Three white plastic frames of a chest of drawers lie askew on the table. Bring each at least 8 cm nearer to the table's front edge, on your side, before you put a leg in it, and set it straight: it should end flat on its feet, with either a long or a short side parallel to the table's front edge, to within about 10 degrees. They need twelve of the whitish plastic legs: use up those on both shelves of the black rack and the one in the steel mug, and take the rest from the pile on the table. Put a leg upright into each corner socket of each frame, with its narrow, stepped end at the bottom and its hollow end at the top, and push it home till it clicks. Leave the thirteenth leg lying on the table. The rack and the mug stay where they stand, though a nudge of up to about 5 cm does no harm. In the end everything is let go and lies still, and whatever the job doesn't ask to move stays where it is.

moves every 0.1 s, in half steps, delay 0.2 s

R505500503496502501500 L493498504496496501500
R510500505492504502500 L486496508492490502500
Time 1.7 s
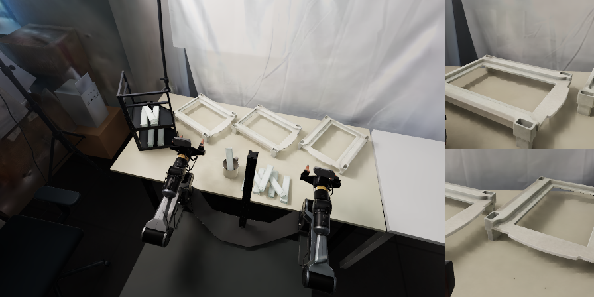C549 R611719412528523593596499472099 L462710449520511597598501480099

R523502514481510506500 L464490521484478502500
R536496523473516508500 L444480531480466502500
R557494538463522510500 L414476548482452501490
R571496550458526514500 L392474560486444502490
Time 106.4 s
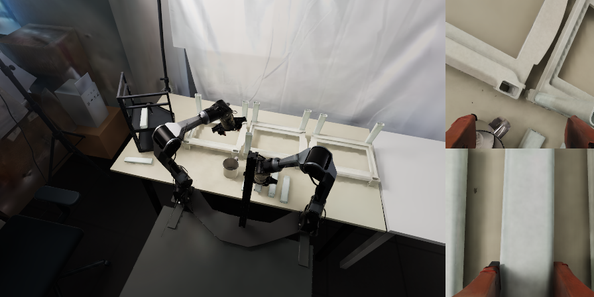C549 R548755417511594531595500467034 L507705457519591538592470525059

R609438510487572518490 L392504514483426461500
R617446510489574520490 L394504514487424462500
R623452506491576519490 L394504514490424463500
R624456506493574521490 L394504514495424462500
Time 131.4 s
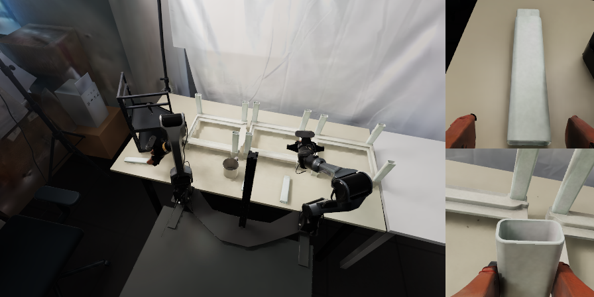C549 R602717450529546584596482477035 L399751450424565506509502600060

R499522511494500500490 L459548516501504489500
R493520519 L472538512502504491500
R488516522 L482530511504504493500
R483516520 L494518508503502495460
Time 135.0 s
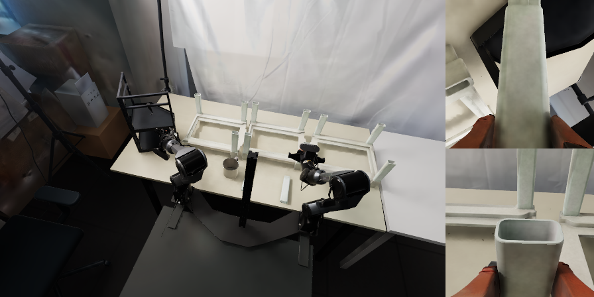C549 R603722445521529593598499479035 L432724465489564576415455526035

R509580458468504503490 L568432533516500448490
R509582458468504503490 L560434541519508465490
R509580458470502503490 L541454540520514490490
R509580458468502503490 L524474539519514507490
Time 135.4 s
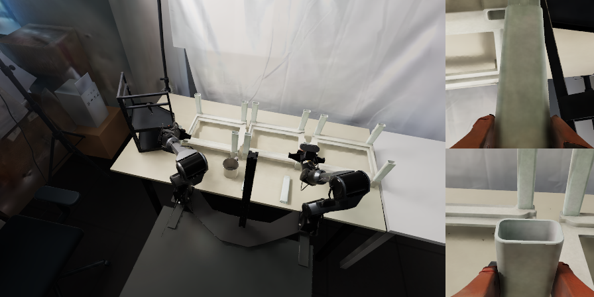C549 R603722445521529593598499479035 L443715469506560580403485519035

R509580458468502503490 L510508526513510511490
R511582457468504503490 L500532515509504508490
R509580458468502503490 L498536507
R509580458468502503490 L499530502
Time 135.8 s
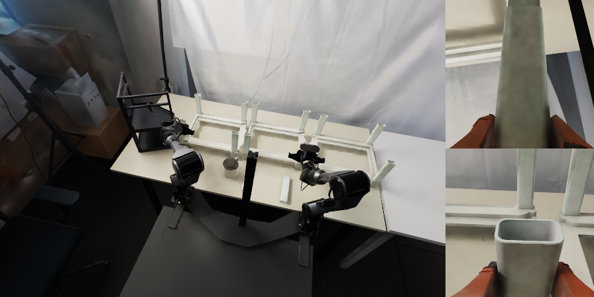C549 R603722445521529593598499479035 L447711474513553584405483525035

R509580458468502503490 L499514502
R509580458468502503490 L499506502
R509582458468502503490
R509580458468502503490
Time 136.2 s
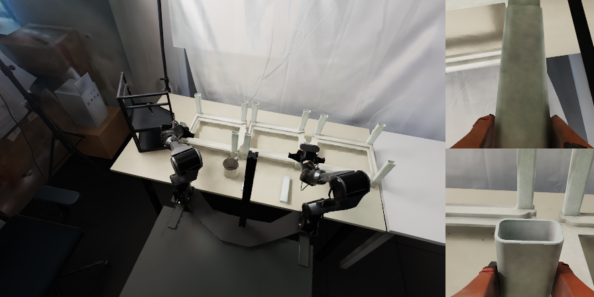C549 R603722445521529593598499479035 L447715474512552585405482525035

R509580458470504503490
R509582458468504503490
R509580458468502503490
R509580458468502503490
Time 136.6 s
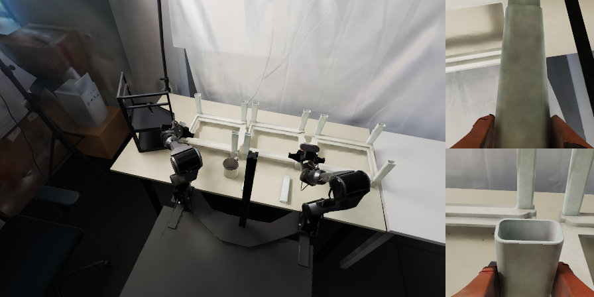C549 R603722444521529593598499479035 L447716474512552585405481525035

R509580458468502503490
R509580458468502503490
R508568464473502501490 L499518504498500499490
R510554470480502502490 L498536509496500499490
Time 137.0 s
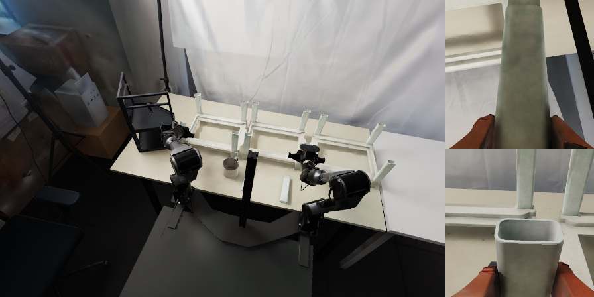C549 R603722444521529593598499479035 L447716474511551585405481524035

R510526485492504500490 L497534505
R512500497502504499490 L498522501496500501490
R512498499503504497490 L501514487
R511494501505504496490 L502514477
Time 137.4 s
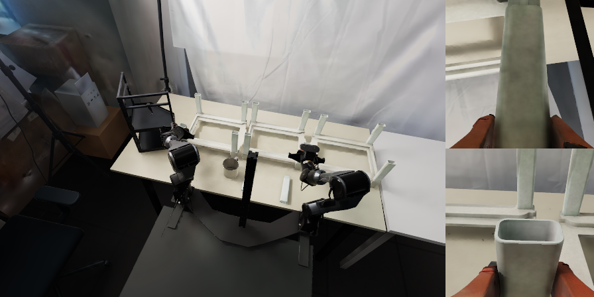C549 R603722444521529593598499479035 L447720476512553584405482524035

R511496501503504497524 L508518469
R510498499504504499524 L516520462
R510498499502504499520 L524518466
R510500499 L527520471
